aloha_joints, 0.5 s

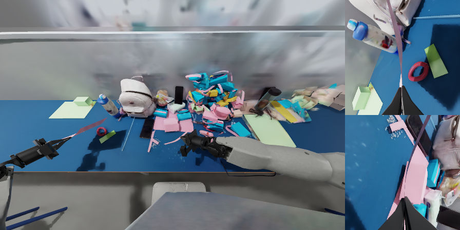R joints -44 -58 82 133 19 -28 23, 390 2 104, 46 66 -60, 58 29 76, 1. L joints -39 33 54 -109 2 -23 62, 354 596 178, 80 -39 -46, -59 -37 -72, 1. Torso joints -380. Base. Head 0 54. Camera 159 58 648, 59 0 -81, 0 -100 0
[-0.677, 0.582, 0.944, -1.908, 0.032, -0.395, 1.085, 0.01, -0.764, -1.010, 1.431, 2.315, 0.339, -0.493, 0.393, 0.01, -0.380, 0.000, 0.000, 0.000, 0.000, 0.947]

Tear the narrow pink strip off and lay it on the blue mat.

[-0.658, 0.488, 1.013, -1.919, -0.185, -0.430, 1.005, 0.00, -0.719, -1.017, 1.511, 2.364, 0.624, -0.674, 0.438, 0.00, -0.380, 0.000, 0.000, -0.001, 0.000, 0.946]
